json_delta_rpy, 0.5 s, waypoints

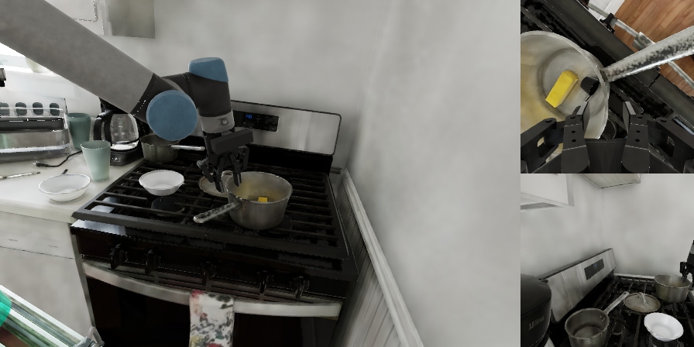R 400 -437 164, 14 -18 -97, -61 76 -23, 40. Camera -242 -554 498, 91 5 -42, 11 -99 11

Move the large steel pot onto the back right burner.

{"arm": {"position": {"x": 5.4, "y": -7.8, "z": -45.8}, "rotation": {"roll": 0.1, "pitch": 0.1, "yaw": 0.0}}}
